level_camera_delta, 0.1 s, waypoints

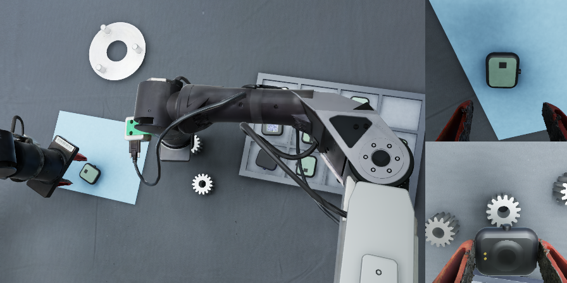R -211 747 128, -15 99 0, 3 1 100, 43. L -447 772 72, 0 100 -1, 53 0 85, 53. Camera 852, -21 97 15, 98 21 0

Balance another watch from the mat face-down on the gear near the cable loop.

R501499502500500500487 L500501500500500499501
